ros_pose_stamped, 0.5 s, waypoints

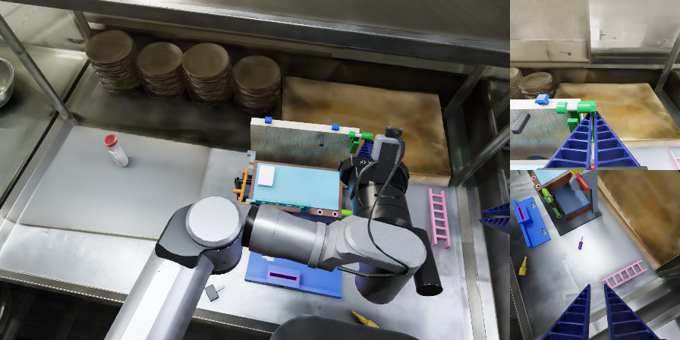R 446 -335 217, 26 56 -79, 91 -42 0, 20. L 544 -94 264, 98 6 -20, 6 -100 0, 6. Camera 95 54 851, 50 10 -86, 19 -98 0
right_pose: {position: {x: 0.4465, y: -0.3353, z: 0.2168}, orientation: {x: -0.797, y: -0.508, z: -0.274, w: 0.177}}
right_gripper: {position: 0.0201}
left_pose: {position: {x: 0.5439, y: -0.0945, z: 0.2644}, orientation: {x: -0.775, y: -0.026, z: -0.631, w: 0.018}}
left_gripper: {position: 0.0058}

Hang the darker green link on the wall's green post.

right_pose: {position: {x: 0.4465, y: -0.3352, z: 0.2168}, orientation: {x: -0.797, y: -0.509, z: -0.274, w: 0.177}}
right_gripper: {position: 0.0206}
left_pose: {position: {x: 0.5424, y: -0.0943, z: 0.2616}, orientation: {x: -0.783, y: -0.024, z: -0.621, w: 0.020}}
left_gripper: {position: 0.0000}
